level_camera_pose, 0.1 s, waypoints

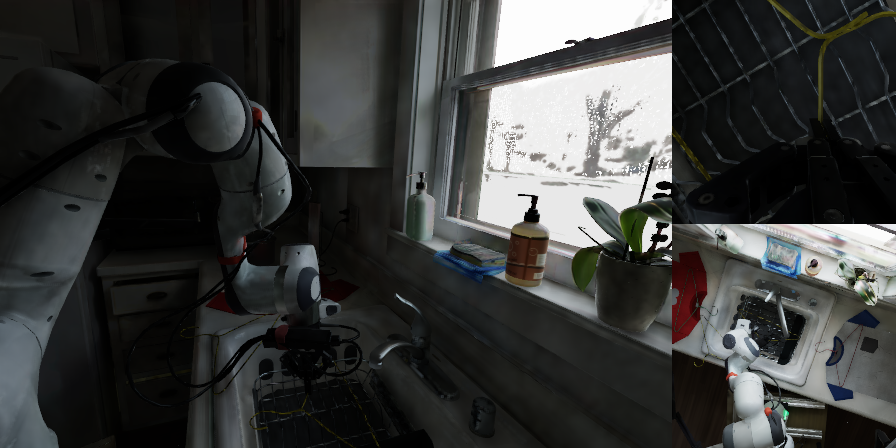R -46 549 669, 10 99 -11, -97 12 19, 4. Camera 517, 1 22 98, 100 -3 0
R488637417510599489403512519004

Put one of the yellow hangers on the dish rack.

R489637418511599490403513521000
